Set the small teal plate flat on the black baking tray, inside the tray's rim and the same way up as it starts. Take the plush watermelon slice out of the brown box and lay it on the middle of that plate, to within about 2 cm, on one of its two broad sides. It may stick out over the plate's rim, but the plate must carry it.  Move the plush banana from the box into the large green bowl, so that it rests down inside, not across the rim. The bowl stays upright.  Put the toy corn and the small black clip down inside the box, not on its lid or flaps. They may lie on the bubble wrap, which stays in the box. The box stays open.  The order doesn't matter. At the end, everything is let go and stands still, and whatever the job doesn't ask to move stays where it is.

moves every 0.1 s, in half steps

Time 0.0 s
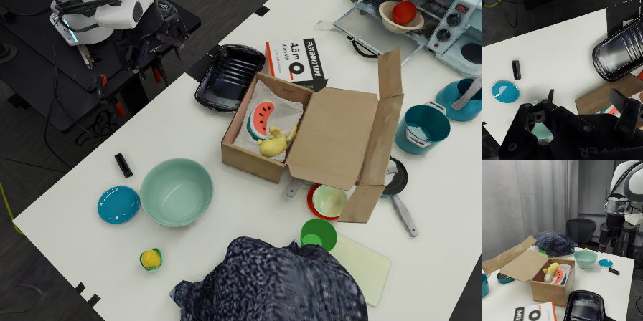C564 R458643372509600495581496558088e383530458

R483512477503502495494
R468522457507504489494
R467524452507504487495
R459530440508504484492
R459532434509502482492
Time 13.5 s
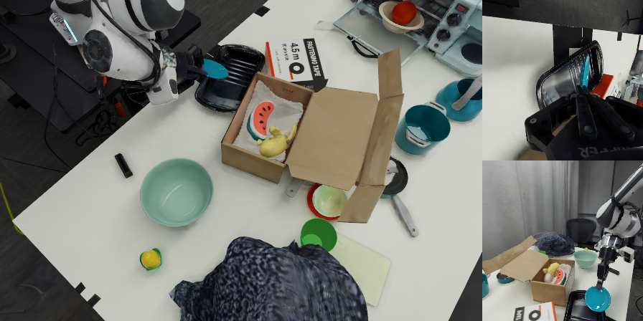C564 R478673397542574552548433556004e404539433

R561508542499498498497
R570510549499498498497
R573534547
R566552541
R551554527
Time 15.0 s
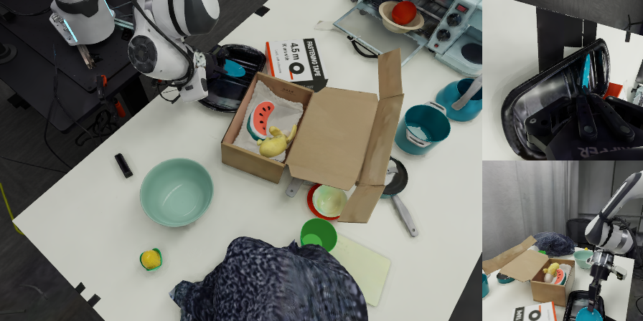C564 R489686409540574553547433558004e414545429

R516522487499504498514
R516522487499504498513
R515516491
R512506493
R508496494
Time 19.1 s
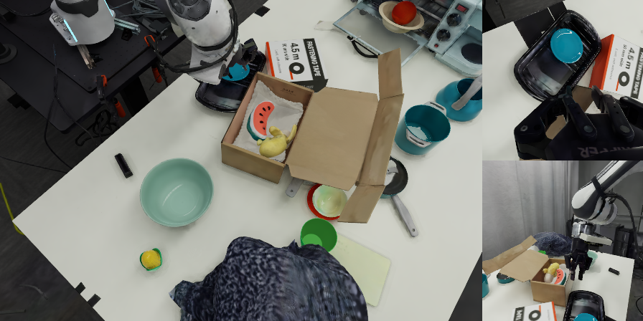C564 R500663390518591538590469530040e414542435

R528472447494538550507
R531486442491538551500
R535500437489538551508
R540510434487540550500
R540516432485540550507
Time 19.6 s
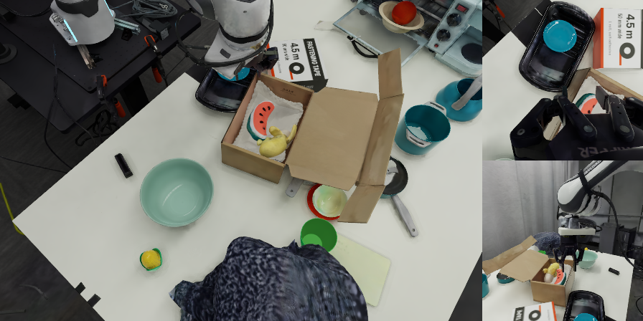C564 R506659382503595531600494508050e421547433

R540518432483540551500
R539518429481540551507
R541516428477540550505
R529512443482528539500
R526512447481526534500
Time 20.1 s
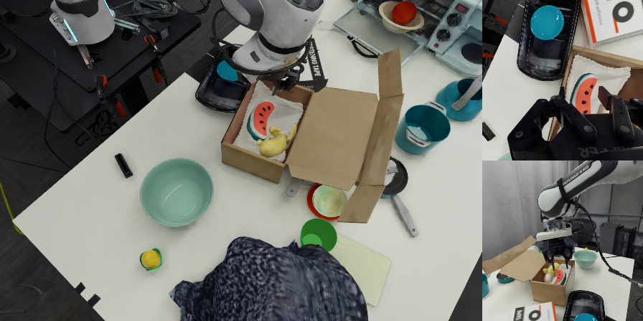C564 R514662373488596525598516486058e434559429

R521510450481526532500
R517506449481526532500
R512504460485518527500
R511504464483516525508
R508502467483514525508
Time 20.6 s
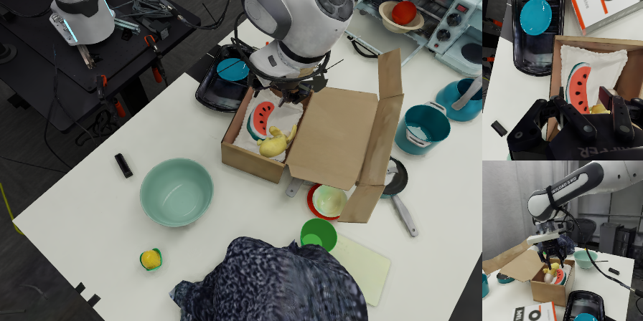C564 R518664368480596521593525473063e440569426

R506500468484514523506
R506500468484514523500
R504500468484514521500
R504500470484514521500
R503500474484512521500
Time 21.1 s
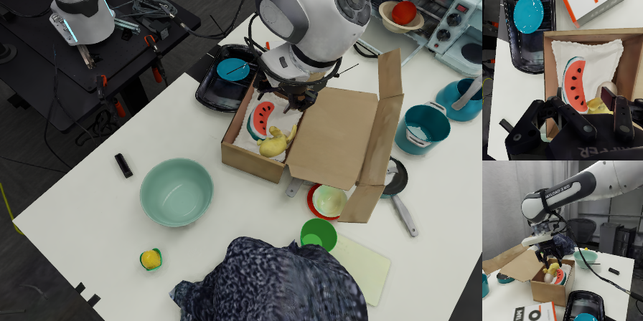C564 R520665365475595518589530466066e444577424

R499498479487510517500
R496498483488506514500
R492496483491504512500
R489494487491504512500
R486492488491504512500
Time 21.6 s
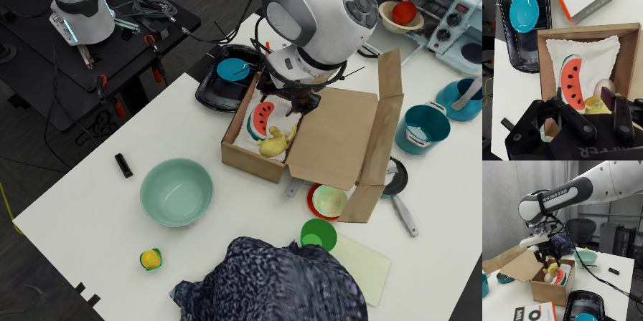C564 R521665363473595517588532463066e446582423

R486492490493504513500
R491494494494504509500
R497498495494502507500
hold
hold
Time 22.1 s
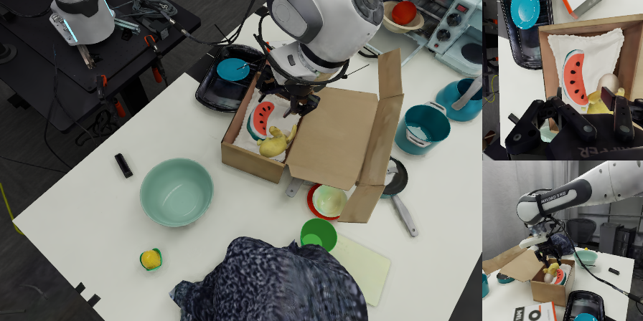C564 R520665362469594514585534461066e447584423

hold
hold
hold
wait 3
R500502506495488503500
R501506511488474507500
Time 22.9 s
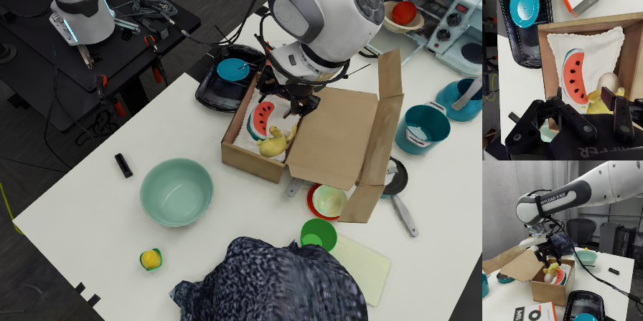C564 R520665362467594512585535462066e447585424

R504512516482462514500
R505516520478456515500
R499522520480460515500
R492524516484464514500
R470542505492476508500
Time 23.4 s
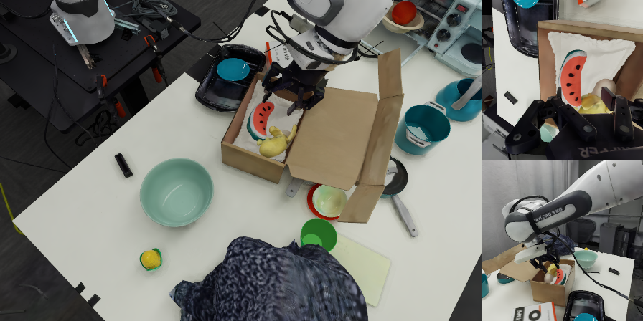C564 R522669365457590491588540475066e451584431

R452558494497484503500
R449550489502490500500
R448546493504494499500
R457542499505494497500
R464540503505494497500
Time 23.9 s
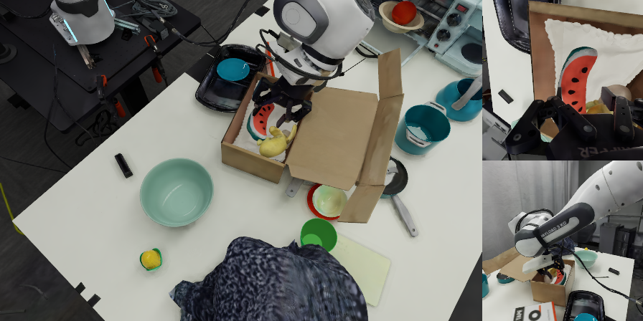C564 R516679362455589488588542477066e451582433

R466538504503494497500
R474526506503494497500
R482514506503494497500
R488508507503496495500
R492506508503496495500
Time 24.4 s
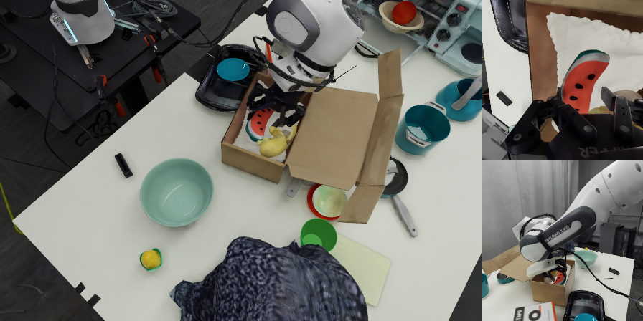C564 R513683362455588488588542478066e450581433

R494502509503496495460
R494500509503496495460
R491500510503496497460
R489504512504498499460
R489508512504498501460
